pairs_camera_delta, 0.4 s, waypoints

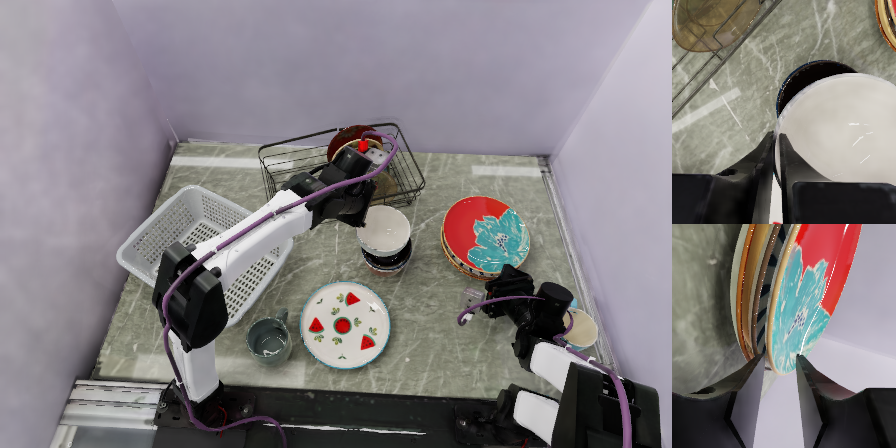R 391 115 921, -21 -49 85, -7 -86 -51, 28. L 57 -19 876, 43 -4 90, 84 39 -38, 7. Camera 903, -1 -55 -83

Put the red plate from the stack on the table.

R: position x=-13 y=-3 z=+4 rotation rx=+0.1 ry=-1.8 rz=-1.7 grip=+1 | L: position x=-48 y=+86 z=-42 rotation rx=+2.5 ry=+9.0 rz=+7.6 grip=-7
